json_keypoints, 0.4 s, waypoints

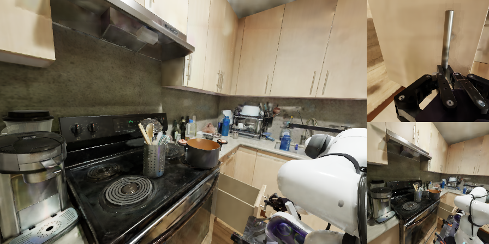R 643 118 296, 18 84 -51, 2 51 86, 13. Camera -376 149 967, 80 58 -17, 59 -80 6
{"arm": {"points": [620.8, 17.1, 357.0, 642.3, 109.8, 282.0, 642.9, 126.6, 310.2]}}

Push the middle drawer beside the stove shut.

{"arm": {"points": [622.5, 75.9, 358.7, 645.3, 171.1, 288.6, 645.7, 181.5, 305.7]}}
